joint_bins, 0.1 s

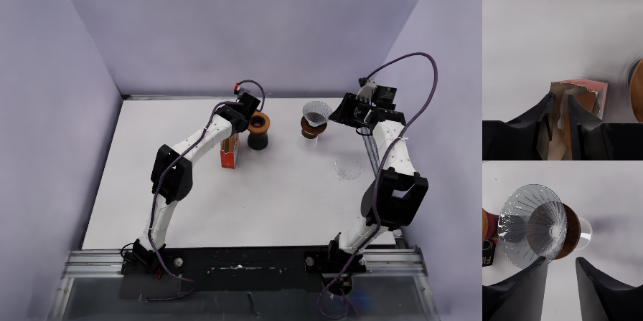R joints -14 97 87 -32 -28 6, 452 -332 220, 75 31 -59, 6 -92 -40, 30. L joints -37 129 119 -44 -37 -16, 486 56 142, 74 20 -65, -2 -95 -32, 14. Camera -164 13 953, 51 -1 -86, -1 -100 0

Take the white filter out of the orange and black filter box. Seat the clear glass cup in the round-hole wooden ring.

130 120 116 133 134 124 93 128 128 128 128 128 128 40
